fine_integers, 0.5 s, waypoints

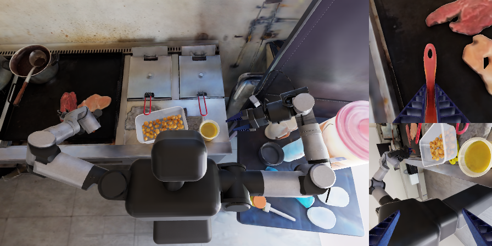R 251 -256 464, -1 87 -49, -10 -49 -87, 102. L 360 557 208, 21 57 -80, 94 -34 0, 16. Camera -39 -37 1279, 35 -1 -94, -3 -100 0
25051,-25588,46393,-20845,990,660,10239,35990,55693,20830,-21908,-15381,-7399,1611

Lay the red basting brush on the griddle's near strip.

25043,-25561,46422,-20853,973,674,10314,35490,56514,19998,-21464,-15601,-7402,0
